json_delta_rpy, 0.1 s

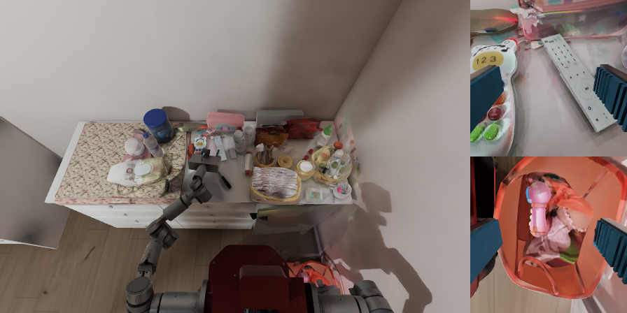R 44 -382 -358, 17 -6 -98, 11 -99 8, 74. L 682 213 75, 84 -11 -53, -13 -99 -1, 73. Camera 76 50 1128, 48 3 -88, 1 -100 -2

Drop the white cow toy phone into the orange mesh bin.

{"right": {"grip": 0.99}, "left": {"position": {"x": -17.7, "y": 11.9, "z": -1.3}, "rotation": {"roll": -0.1, "pitch": 0.5, "yaw": 1.6}, "grip": 1.00}}
